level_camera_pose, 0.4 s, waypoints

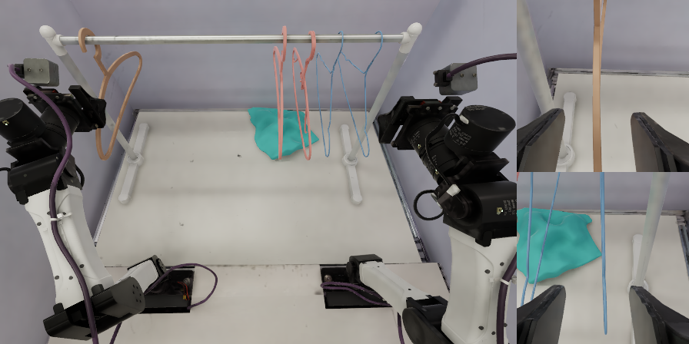R 295 377 366, -3 18 98, 100 0 3, 44. L -392 411 438, -3 6 100, 100 0 3, 45. Camera 851, 1 86 52, 100 -2 0
R574594341497518598600500503044 L402603360497506600600500503045

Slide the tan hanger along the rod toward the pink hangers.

L401605364495505600600501505044
